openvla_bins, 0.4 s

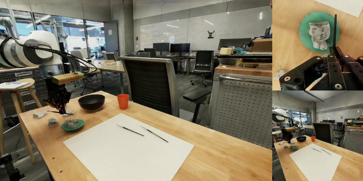R -348 98 637, 8 96 28, -37 29 -88, 4. Camera 387, -2 -95 -31

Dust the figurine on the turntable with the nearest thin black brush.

128 128 128 128 128 128 1
